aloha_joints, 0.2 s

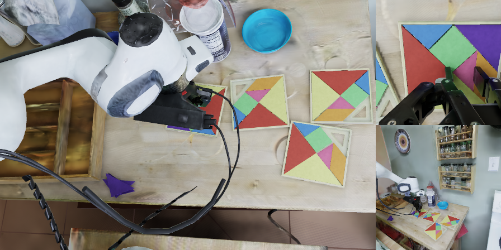R joints 80 42 -72 -141 65 135 -34, 450 8 18, 0 0 -100, 16 99 0, 34. Camera 144 -205 856, 28 24 -93, 7 -97 -23
[1.398, 0.740, -1.262, -2.458, 1.135, 2.355, -0.602, 0.38]

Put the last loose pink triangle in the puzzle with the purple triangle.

[1.422, 0.732, -1.289, -2.468, 1.118, 2.350, -0.593, 0.41]
